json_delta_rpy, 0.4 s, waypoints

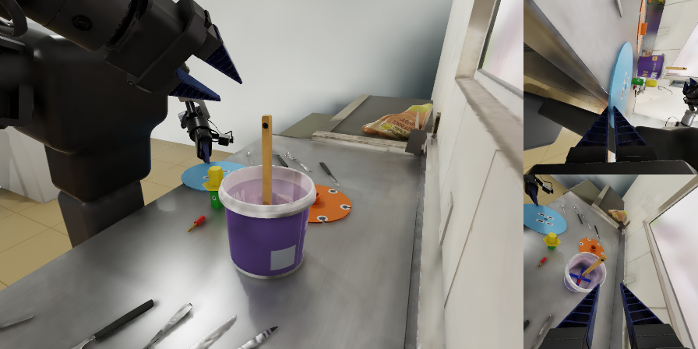R 421 -113 361, 22 84 -50, 77 16 61, 40. L 23 350 5, 70 -59 -41, 31 -26 91, 11. Camera 666 -477 424, -42 81 -41, 89 46 0

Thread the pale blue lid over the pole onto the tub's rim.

{"right": {"position": {"x": 0.1, "y": -0.3, "z": 0.1}}, "left": {"position": {"x": -0.5, "y": 0.3, "z": 14.0}, "rotation": {"roll": -0.3, "pitch": 0.5, "yaw": 0.1}, "grip": 0.00}}
